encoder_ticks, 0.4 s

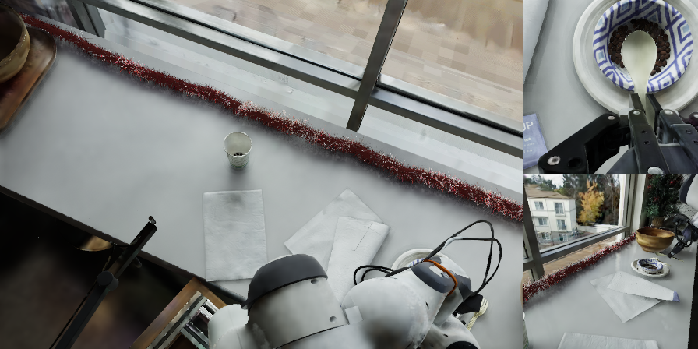R joints -33 0 0 -150 63 158 73, 405 -246 128, 43 12 -89, 28 -96 1, 10. Camera -19 -36 1270, 36 27 -89, 63 -78 1
1671,2046,2044,337,2769,3842,2874,10

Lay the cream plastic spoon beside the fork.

1625,2282,1988,609,2724,3827,2988,0
